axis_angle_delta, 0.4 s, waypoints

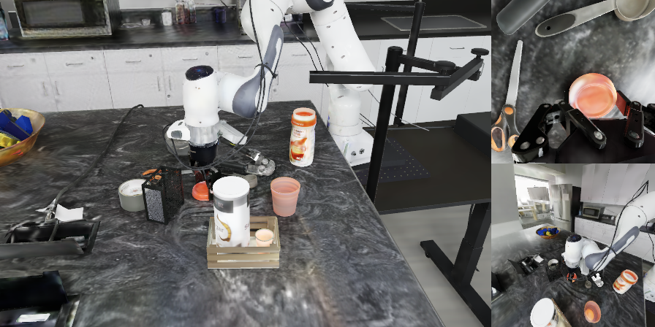R 533 322 9, 1 0 -100, -38 93 0, 74. Camera 606 1318 685, -16 -85 -51, -98 19 -1

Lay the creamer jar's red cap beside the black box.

position: -0.1 -0.2 0.0; rotation: 0.22 0.48 0.85 0.1; gripper: 4.0
